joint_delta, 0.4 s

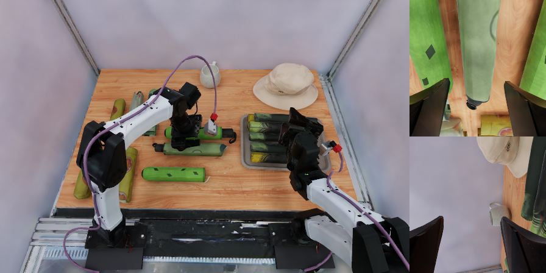R joints 12 58 16 31 30 99, 345 -292 190, 93 -32 -17, -15 10 -98, 69. L joints -34 113 94 -63 10 58, 322 87 96, 0 -22 -97, -100 5 -1, 67. Camera -110 -2 859, 51 1 -86, -1 -100 -2

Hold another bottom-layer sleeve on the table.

R595546512521699511501 L495514518478476492501
